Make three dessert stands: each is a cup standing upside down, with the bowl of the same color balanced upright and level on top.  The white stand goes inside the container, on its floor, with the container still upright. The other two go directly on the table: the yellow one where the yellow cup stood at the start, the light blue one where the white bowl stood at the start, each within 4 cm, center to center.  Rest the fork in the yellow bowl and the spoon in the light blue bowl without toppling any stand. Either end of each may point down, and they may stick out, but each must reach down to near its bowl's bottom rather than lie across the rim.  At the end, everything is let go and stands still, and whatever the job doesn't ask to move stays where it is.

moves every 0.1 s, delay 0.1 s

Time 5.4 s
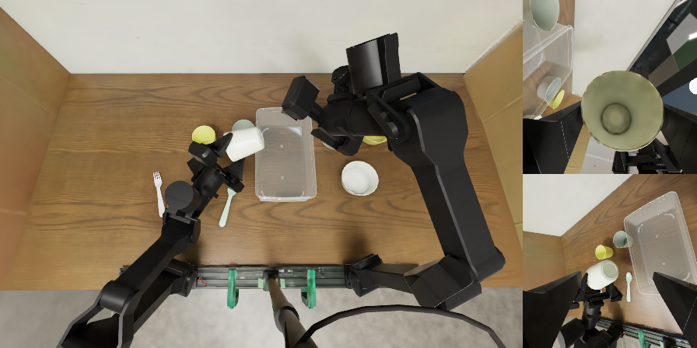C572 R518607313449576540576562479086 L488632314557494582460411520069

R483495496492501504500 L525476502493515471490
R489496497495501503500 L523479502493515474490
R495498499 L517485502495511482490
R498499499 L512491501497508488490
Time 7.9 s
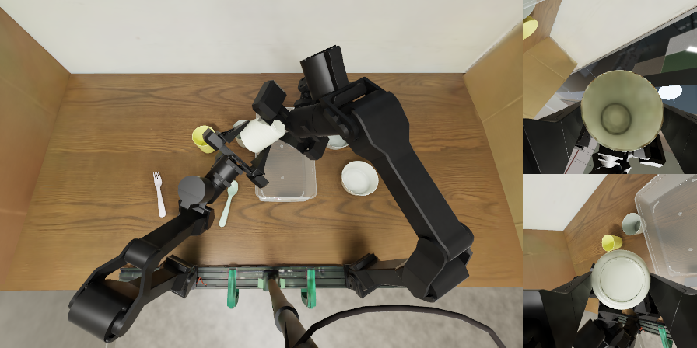C572 R505616315443575533570566472058 L500623315567474570433440543069

L500499500500500500518
L500499500500500500518
L500500499500500500513
hold
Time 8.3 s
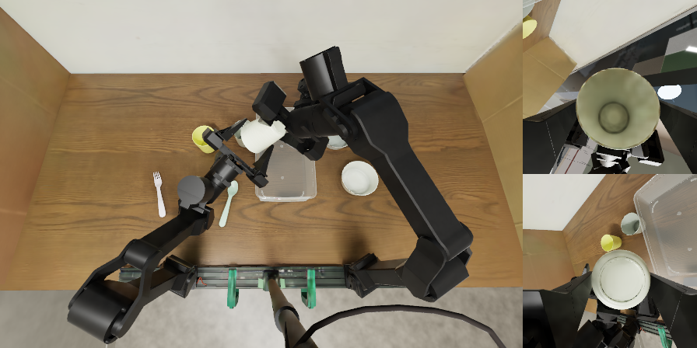C572 R505617315443575532570565471058 L500622315567474570432440542087

hold
hold
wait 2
R503497500 L495503494
R506494500 L490504489
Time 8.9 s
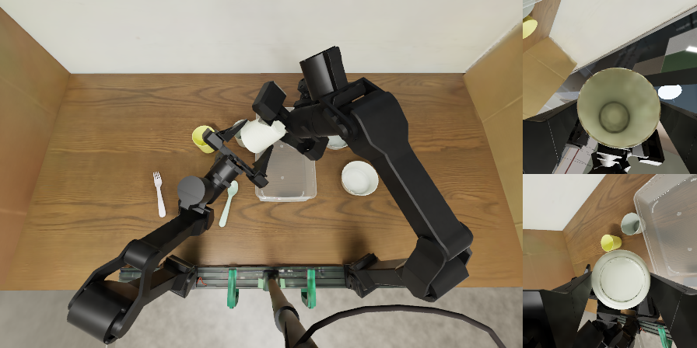C572 R505616315443575533570565471058 L499623314567474570432440542086

R510500502502498497490 L484509486501498506500
R512508504504495494490 L481510486503496512500
R513531508508489486490 L486511496506493524500
R512549510511485481490 L490511506508490533500
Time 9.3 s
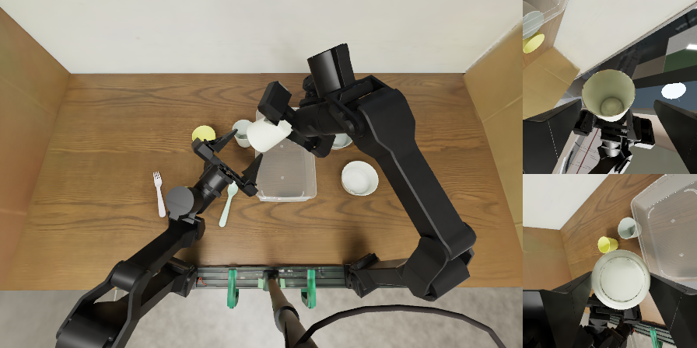C572 R509618316446577533575562478058 L493625310566480572438431537086

R511561512512481477490 L494510511509492539500
R511565513512479476490 L494510513509494541500
R510565513511477476490 L495509514510497542500
R510565512509477476490 L495509514509500542500
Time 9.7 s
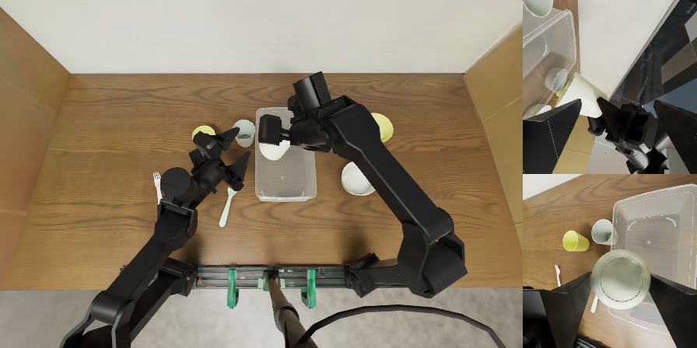C572 R514645321464587533593533514058 L490630314564509576488403522086

R510563512507477477490 L495509514509504542500
R510561512506477478490 L494510514508507542500
R507553509504482484490 L495510514507510541500
R505545506503488489490 L495509514506513541500
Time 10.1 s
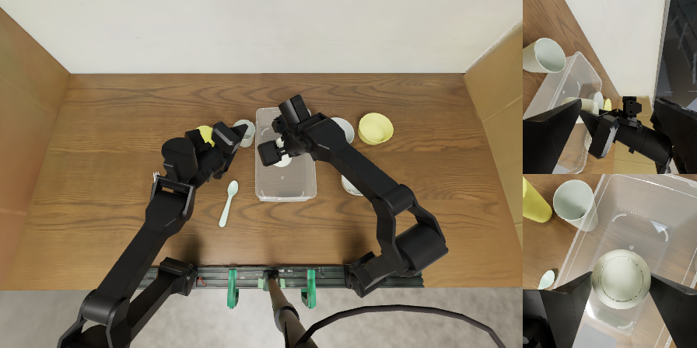C572 R518667325479592532591506542058 L488634319559532574538408509086

R503529502501495495490 L495510513505517540500
R501516500 L494510513505519538500
R500506500 L494509513505523536500
R500503500 L494509514503525535500
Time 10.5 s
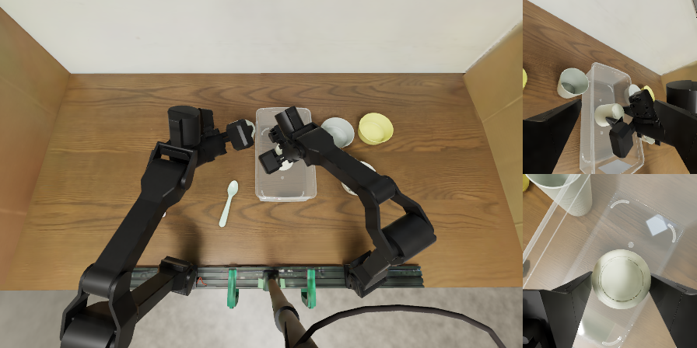C572 R519678326483593532587500549058 L486638325552560561582446483086

L495509513502528533500
L495510513501530531500
L495510513500533528500
L494510513500535525500
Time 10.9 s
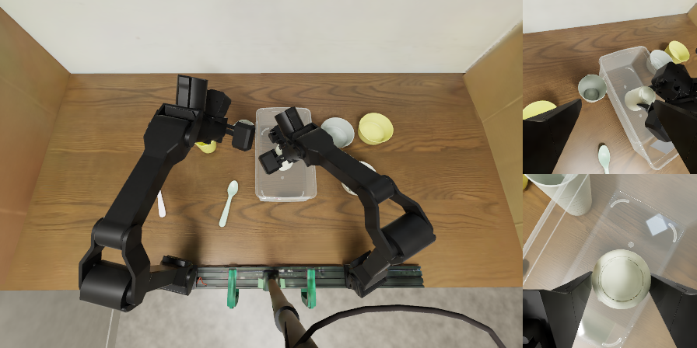C572 R519678325483593532587500549058 L483642330544580541582483445086

L494509513499537522500
L494509513498538520500
L495509512498537516500
L495508511497535512500
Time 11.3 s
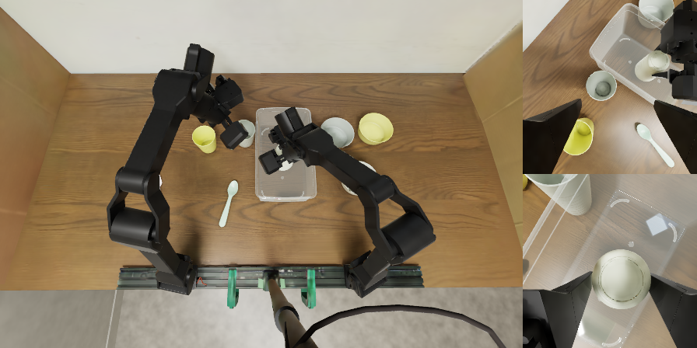C572 R519678325483593532587500549058 L481646335537591518545499410086

L496505508497526508500
L497503505498517504500
L499502503499507502500
hold
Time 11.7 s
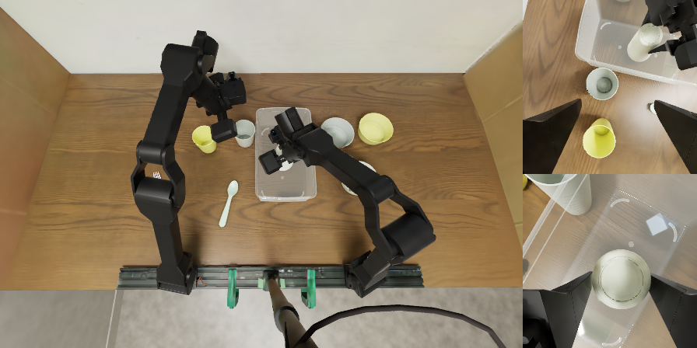C572 R519678325483593532587500549058 L480648337534594505520498402086

hold
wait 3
R500502501
R500503501
R500504500
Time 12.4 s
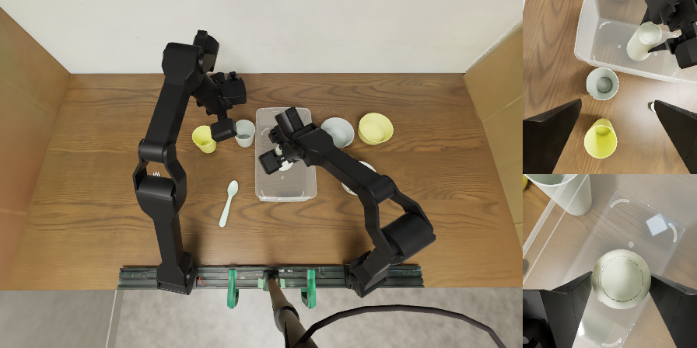C572 R518678326483593532587500549058 L480648338534594505519498402086

R500505499
R500506499
R500506499
R500505500
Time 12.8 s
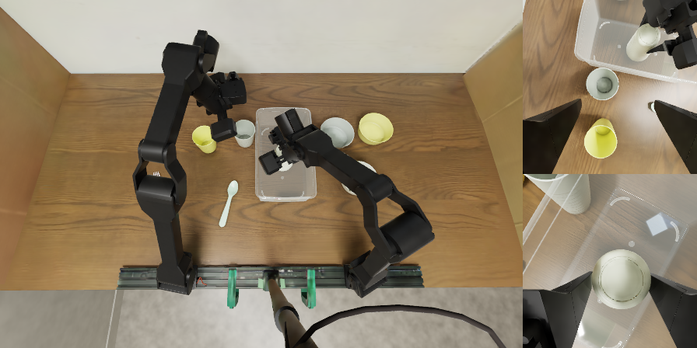C572 R519680326483593532587500548058 L480648338534594505519498402086

R500505500
R500506500
R500506500
R500500500
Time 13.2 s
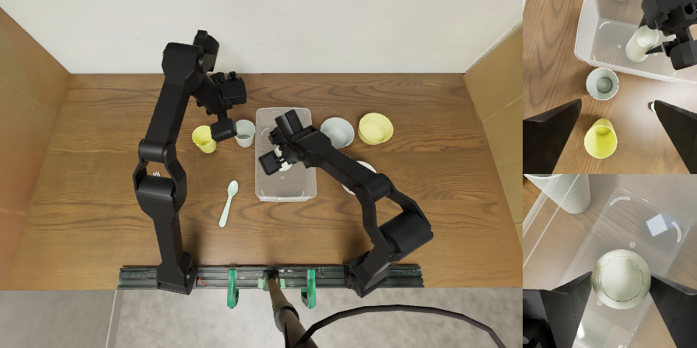C572 R518681326482593533587500549058 L480648338534594505519498402086

R500500500500500500490
hold
R500502499
R501502499500500500516
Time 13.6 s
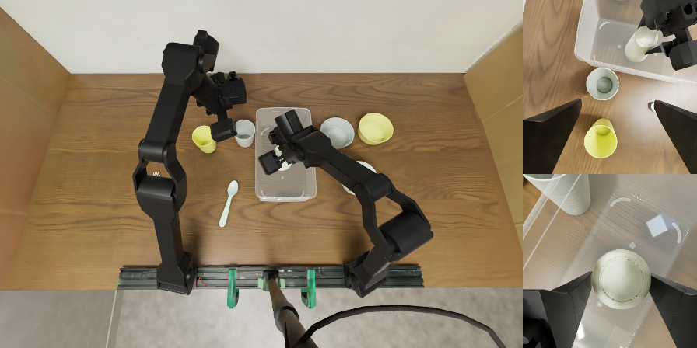C572 R518681326482593533587500549058 L480648338534594505519498402086

R501502499499500500516
R501501500500500500511
hold
hold
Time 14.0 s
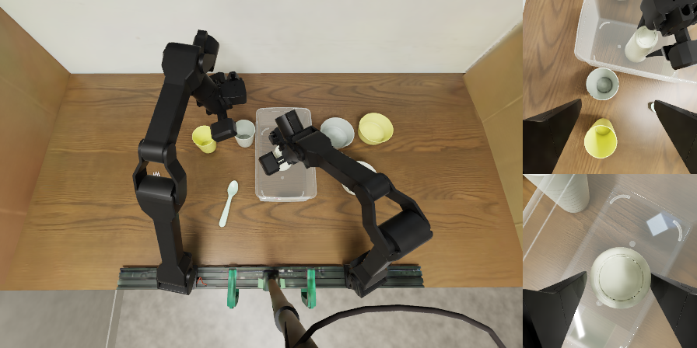C572 R519682326482593533588500548072 L480648338534594505519498402086

hold
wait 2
R501490498
R501479495
R509461490501498500500
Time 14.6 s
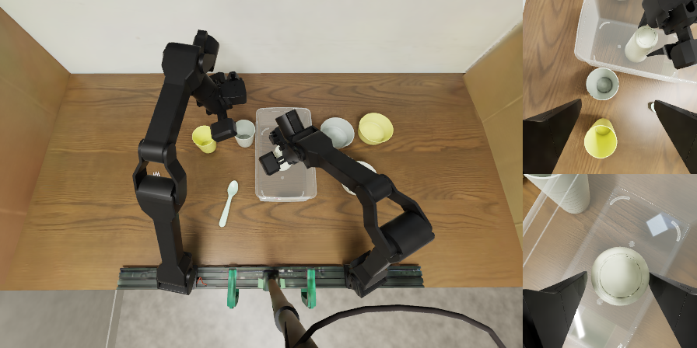C572 R519678325482593533587500548072 L480648338534594505519498402086

R517450486502495499500
R528455481504493499500
R536466477505492499500
R545484471506493498460
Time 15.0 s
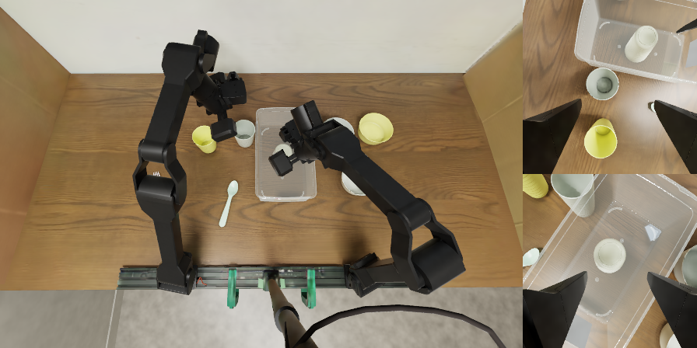C572 R527662319480592535584497554072 L480648338534594505519498402086

R550494469506495497460
R551508468506497497474
R549514469507498497500
R548524470507500496510
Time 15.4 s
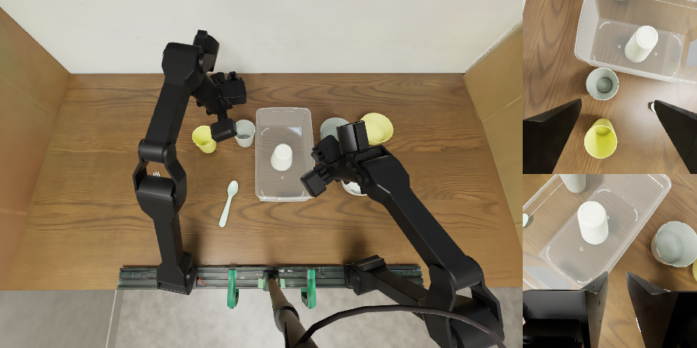C572 R549661305481589542580489559034 L480648338534594505519498402086

R547528471507502495500
R544528473506504495500
R541527475506505495500
R529519482505504496500
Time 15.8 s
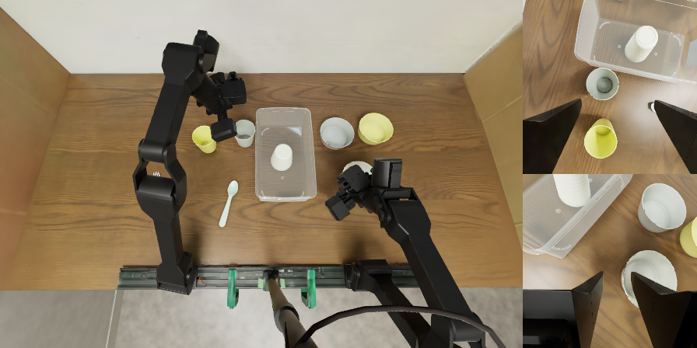C572 R567672294489585551582478554032 L480648338534594505519498402086

R519513488503503497500
R507505495
R502502499
hold
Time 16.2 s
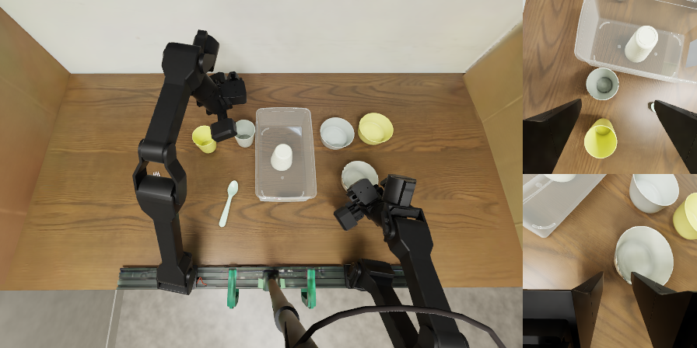C572 R572675291492584553582475551032 L480648338534594505519498402086

hold
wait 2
R500505504
R500510507
R500519514
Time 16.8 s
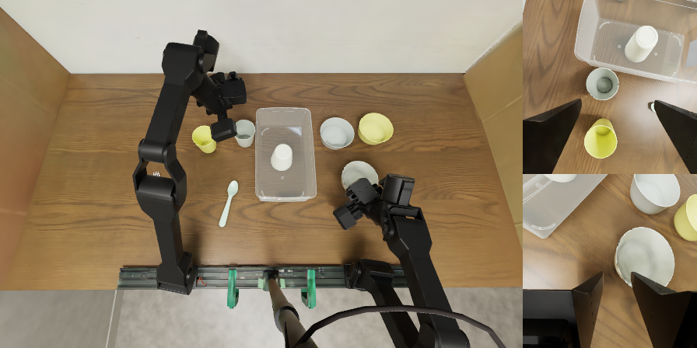C572 R572677292492584553582475551032 L480648338534594505519498402086

R498524519
R497524519500501500493
R497521517500500500493
R498515512
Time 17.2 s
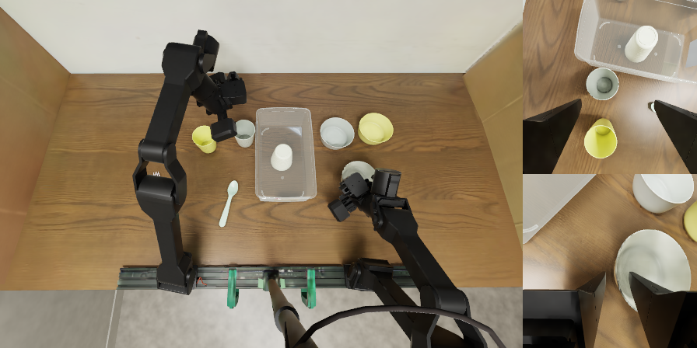C572 R571686300493584553582475551022 L480648338534594505519498402086

R498509508
R499504504500500500484
R500501501500501500484
R501500500500501500492
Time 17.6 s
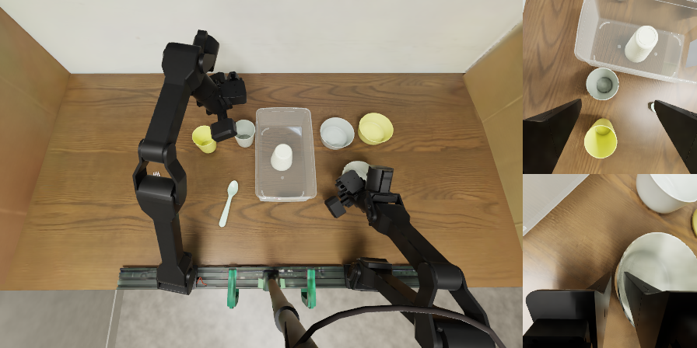C572 R570688302492584553582475552009 L480648338534594505519498402086

hold
R500500500500500500492
hold
hold
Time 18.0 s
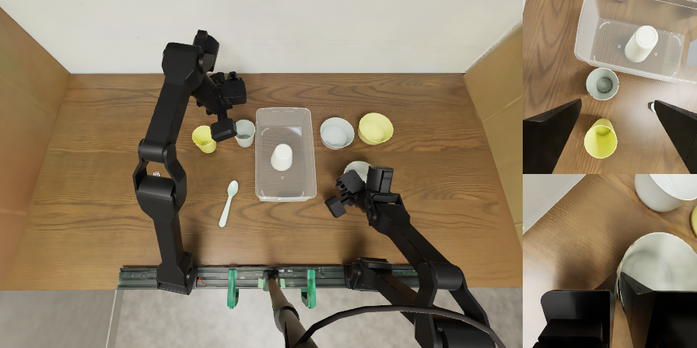C572 R570688302493584553582475551002 L480648338534594505519498402086

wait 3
R500492500
R500484500
R493468503500497500498
R486456504500495500498
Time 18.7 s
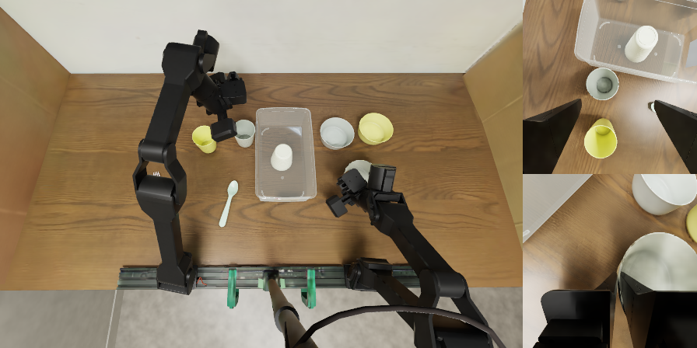C572 R570684302493585553582475551002 L480648338534594505519498402086

R475448506501491500498
R470447507500490500498
R461452510500487500498
R455459511500485500498
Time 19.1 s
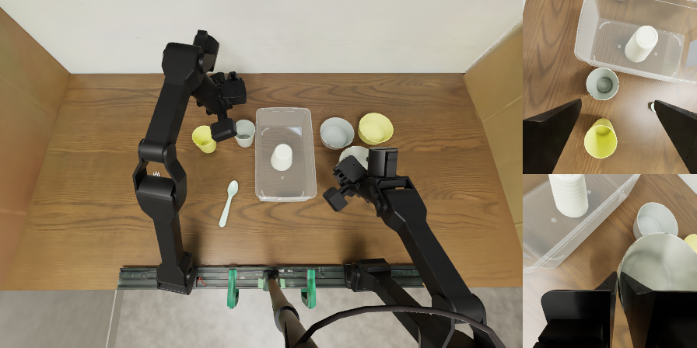C572 R558662305484585551574475563002 L480648338534594505519498402086

R446472512500483500498
R441480514500483501498
R442486513500485501498
R446487513500487500498
